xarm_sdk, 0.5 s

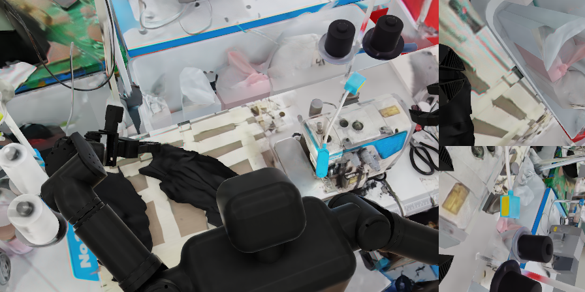R 265 -549 299, 72 39 -57, 48 -88 0, 94. L 533 118 29, 13 -76 -63, -70 -52 49, 10. Camera -251 197 1327, 48 -18 -86, -35 -94 0
right.set_servo_cartesian([265.2, -549.1, 299.1, 179.8, -55.0, 28.9])
right.set_gripper_position(850)
left.set_servo_cartesian([533.0, 117.6, 28.7, 142.3, -37.1, -28.3])
left.set_gripper_position(86)

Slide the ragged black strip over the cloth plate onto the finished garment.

left.set_servo_cartesian([489.3, 115.4, 100.5, 136.9, -34.5, -18.1])
left.set_gripper_position(0)
